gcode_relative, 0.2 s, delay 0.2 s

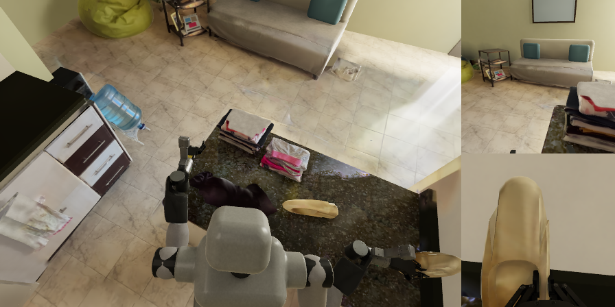R 47 -719 140, -26 -96 -2, -96 26 5, 9. L 574 234 174, 96 -10 -26, -10 -99 1, 70. Camera -97 38 1135, 54 1 -84, 6 -100 2

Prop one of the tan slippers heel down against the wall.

T1 G91 G1 X-0.3 Y-1.1 Z-0.6 A0.0 B0.0 C0.0 S0.0
